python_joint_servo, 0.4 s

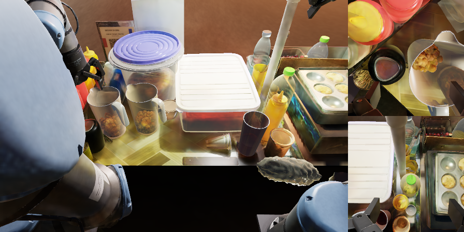R joints -72 -53 -111 -78 82 14, 367 -359 431, 49 1 -87, 1 -100 0, 88. L joints -69 -69 -126 -73 87 -30, 364 279 200, 5 -4 -100, 76 -64 7, 87. Camera -170 -18 628, 72 4 -69, 2 -100 -3
right.servo_j([-1.260, -0.923, -1.938, -1.356, 1.437, 0.246])
right.gripper.move(0.088)
left.servo_j([-1.205, -1.202, -2.208, -1.269, 1.517, -0.521])
left.gripper.move(0.087)

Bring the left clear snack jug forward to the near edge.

left.servo_j([-1.195, -1.217, -2.251, -1.212, 1.517, -0.510])
left.gripper.move(0.020)
